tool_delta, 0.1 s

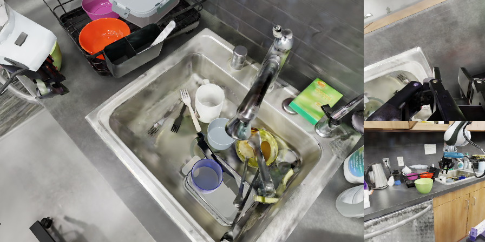R -277 436 314, 4 98 19, -39 -16 91, 30. Camera 560, 0 89 45, 100 0 0

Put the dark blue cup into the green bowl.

R485475503500499499501
